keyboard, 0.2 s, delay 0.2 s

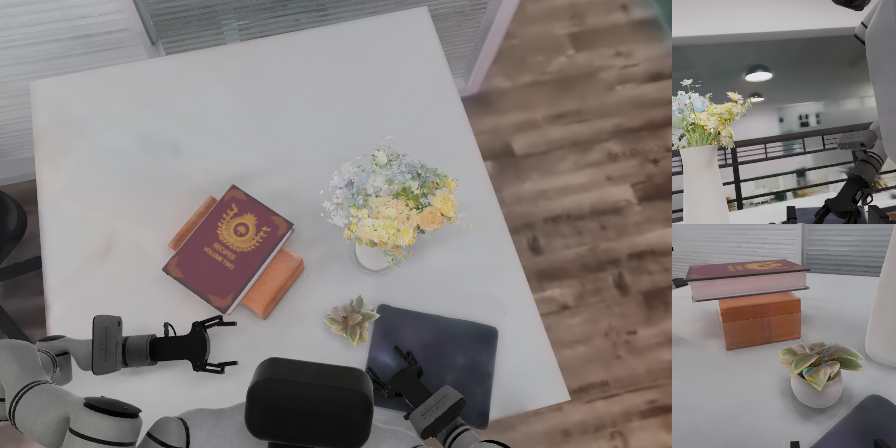R 124 1197 147, -53 50 68, 79 1 61, 64. L -174 1063 165, 99 -8 7, 8 13 -99, 64. Camera 1234, 2 94 35, 100 -2 0

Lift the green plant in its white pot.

R> a1 L> d3 r1 s3 k2 e1 l1 x1
